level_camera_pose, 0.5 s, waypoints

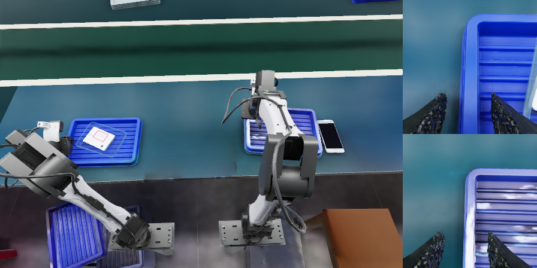R 186 724 514, 0 88 47, 100 4 -7, 44. L -547 821 449, -3 69 72, 100 1 3, 45. Camera 846, 0 86 50, 100 1 0
R546681378500588547600504493044 L363705362497569572600501503045

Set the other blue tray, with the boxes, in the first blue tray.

R546681378500588547600504493045 L363699363495568573600504503000
